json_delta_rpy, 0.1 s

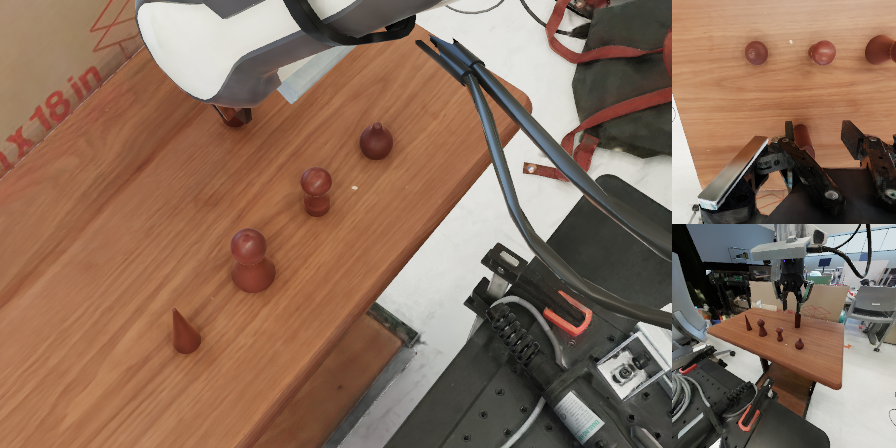R 591 -61 108, 1 -1 -100, 0 100 -1, 52. Camera 231 255 831, 28 -32 -90, -75 -66 0

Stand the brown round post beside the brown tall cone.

{"arm": {"position": {"x": 5.7, "y": -0.8, "z": -0.7}}}
